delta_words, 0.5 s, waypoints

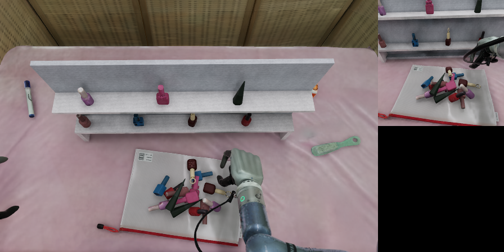R 89 768 162, -75 66 10, 25 13 96, 22, tips -28 95 113, -47 119 133, -43 80 86, -55 81 70, -70 83 57. L -403 629 100, 56 70 45, -11 -48 87, 101, tips 10 69 140, 18 160 137, 25 80 89, 38 82 73, 54 83 61. Camera 857, 0 93 36, 100 0 0

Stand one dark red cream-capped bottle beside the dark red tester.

R right 2 down 52 near 44 ccw 1 close 1 L close 1
